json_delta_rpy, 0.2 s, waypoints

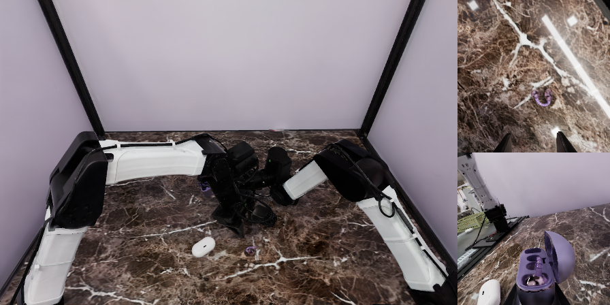R 324 44 95, -32 95 4, 90 32 -29, 27. L 204 -23 75, -20 -37 -91, -84 55 -4, 40. Camera -179 13 651, 77 0 -64, 0 -100 -1

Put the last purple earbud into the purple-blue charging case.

{"right": {"position": {"x": 0.0, "y": 0.0, "z": 0.1}, "rotation": {"roll": 0.0, "pitch": 0.1, "yaw": 0.0}, "grip": 0.00}, "left": {"position": {"x": -10.1, "y": -3.3, "z": -25.3}, "rotation": {"roll": -0.1, "pitch": 2.2, "yaw": -3.2}}}
